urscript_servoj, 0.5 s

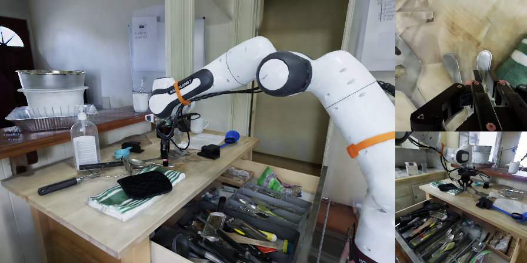R joints 1 39 1 -79 -2 118 -42, 728 22 30, 0 -1 -100, -70 72 0, 16. Camera 26 629 430, 63 -73 -28, -75 -66 1
servoj([0.0108, 0.6750, 0.0260, -1.3782, -0.0275, 2.0607, -0.7311])
rq_move(209)

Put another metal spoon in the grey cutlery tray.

servoj([0.0015, 0.6384, 0.0355, -1.3393, -0.0184, 1.9871, -0.7406])
rq_move(255)
